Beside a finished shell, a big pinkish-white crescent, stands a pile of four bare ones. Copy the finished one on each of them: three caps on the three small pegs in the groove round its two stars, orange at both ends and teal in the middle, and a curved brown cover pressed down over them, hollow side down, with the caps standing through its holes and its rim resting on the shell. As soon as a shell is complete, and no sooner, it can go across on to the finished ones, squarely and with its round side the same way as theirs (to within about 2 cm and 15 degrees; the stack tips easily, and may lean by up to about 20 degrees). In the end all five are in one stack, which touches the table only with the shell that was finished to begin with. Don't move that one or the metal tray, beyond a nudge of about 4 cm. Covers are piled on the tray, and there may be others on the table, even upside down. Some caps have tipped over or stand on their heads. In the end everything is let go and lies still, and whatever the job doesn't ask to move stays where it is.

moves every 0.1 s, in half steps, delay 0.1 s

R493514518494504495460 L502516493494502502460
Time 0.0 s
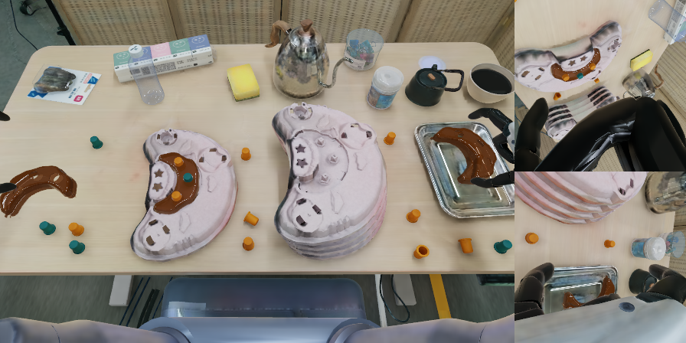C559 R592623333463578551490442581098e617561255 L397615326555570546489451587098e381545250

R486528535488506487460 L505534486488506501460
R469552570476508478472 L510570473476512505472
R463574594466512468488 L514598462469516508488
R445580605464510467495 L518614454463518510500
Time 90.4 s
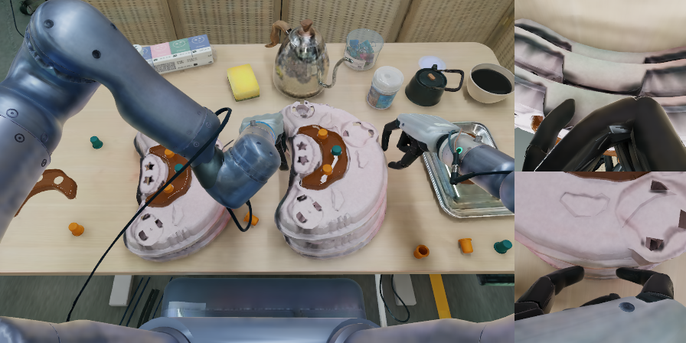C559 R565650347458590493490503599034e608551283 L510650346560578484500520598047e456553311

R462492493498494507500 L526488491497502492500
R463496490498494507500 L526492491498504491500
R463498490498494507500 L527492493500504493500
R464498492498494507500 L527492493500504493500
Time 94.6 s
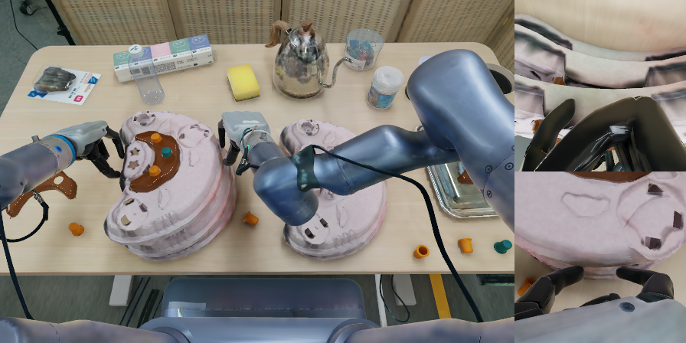C559 R481653351455589491478499598034e550571307 L427650342559581494486517598047e397542289

R467496479498492507500 L528498497500504493500
R467496479498492507500 L528498497500504493500
R467496479498492507500 L528498497498504494500
R469496478496492508500 L529498499498504494500
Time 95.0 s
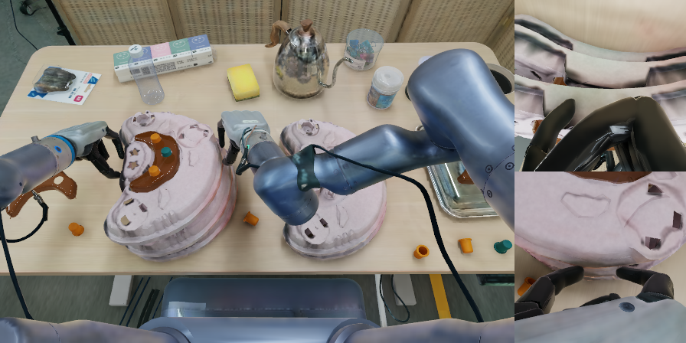C559 R480652351455589491478499597034e550571307 L426650342559581494486517598047e397542289

R469496478495494506500 L530498498498504494500
R467496479496492505500 L529498496500504493500
R467496479498492507500 L528498497500504493500
R469494481498492507500 L529498496500504493500
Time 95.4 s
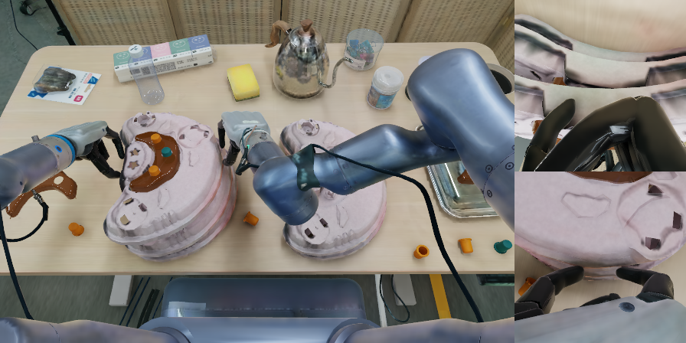C559 R480652351455589491478499598034e550571307 L426650342559581494486517598047e397542289

R471502477505494504500 L530506498507506492500
R472508476512496503500 L530516498516508491500
R471514474508496504500 L531520495511508492500
R472516479501494504500 L532518496502506493500
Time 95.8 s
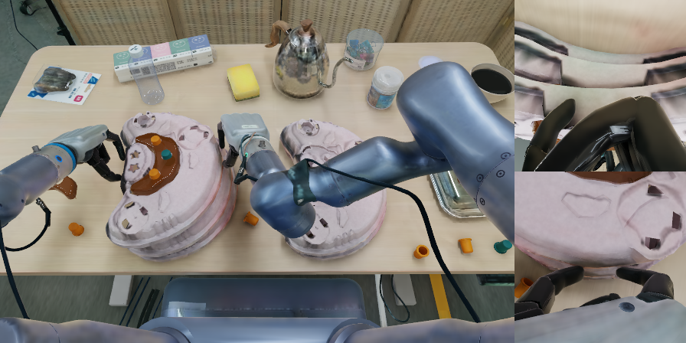C559 R480654351456590497479493597034e549574306 L426652342560580498488511599047e395547287

R473516483498492507500 L533514501500506493500
R471518481498492507500 L532514499500504493500
R475514479496492505500e483500497 L534512495500504493500
R473510477496492505500e484494502 L534508495500504493500
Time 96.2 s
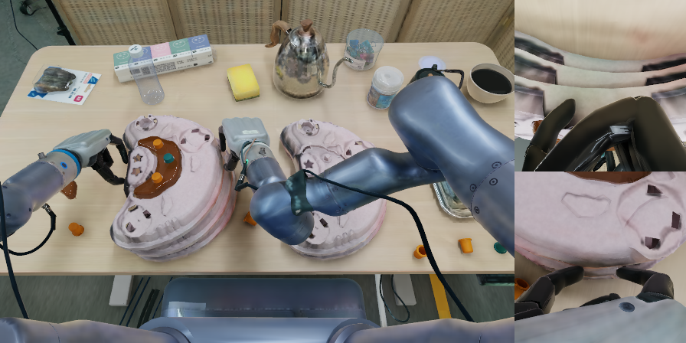C559 R481657351456590498479492597034e547577304 L427656342560580499488510599047e394552287

R475504479495492504500 L535504497498506494500
R476504481496494505500 L538502497498506494500
R476502481496494505500 L536500496500506493500
R476502481496492505500 L536500496500504493500
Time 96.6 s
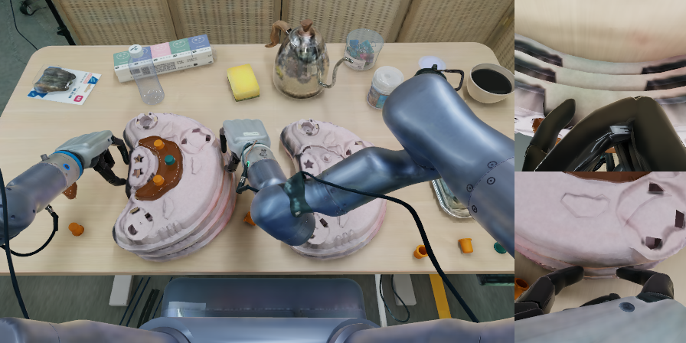C559 R481657351456590498479492597034e546576304 L427657343559580499488510599047e395553287

R484504485497494502500 L529500496498504494500
R492504489497498502500 L522502496499502496500
R498504494497500500500 L516502498
R504504499499500498500 L509502498500500497500
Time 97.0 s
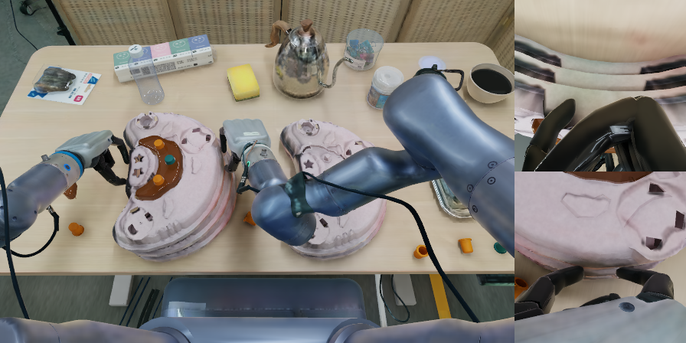C559 R481657351456590498479491597034e547576305 L427657343559581500488509599047e395553287

R510502500 L502502496
R516500501 L494502495
R511500502e501490504 L491502494
R504502502e494492502 L493500498
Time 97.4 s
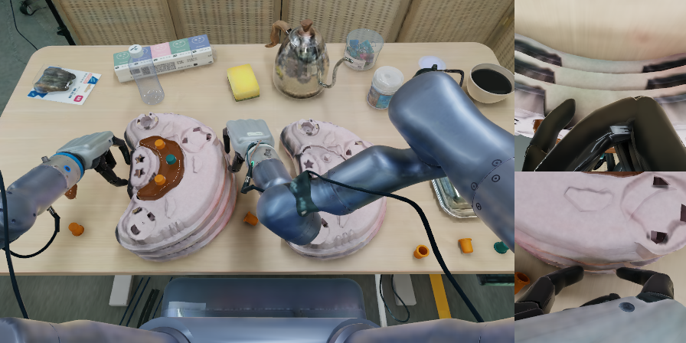C559 R483658351457590498478492597035e548575305 L427657342560580500488509599047e394554287

R499500498 L496500498
L496500498
L496500498
hold
hold
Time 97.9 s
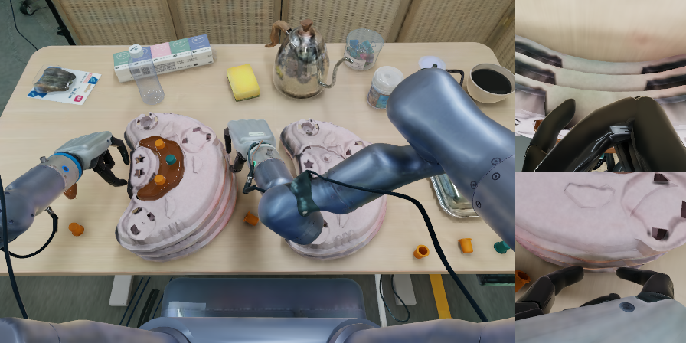C559 R484658351457590498478492597035e548574305 L427657342560580500488509599047e394553286

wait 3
R516486501500502500506 L494480499
R533472501500502500506 L489460498
R580470491501506492500 L504424492501510504500
R618476478501510484500 L527398483500520507500
